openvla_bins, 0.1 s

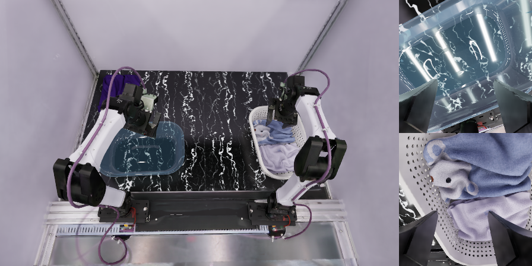R 336 -41 962, -4 22 98, 99 17 0, 70. L -221 -3 896, 19 18 97, 93 28 -23, 80. Camera 958, 4 -47 -88

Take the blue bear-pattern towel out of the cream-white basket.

130 127 131 128 128 128 206 126 128 130 126 126 130 238
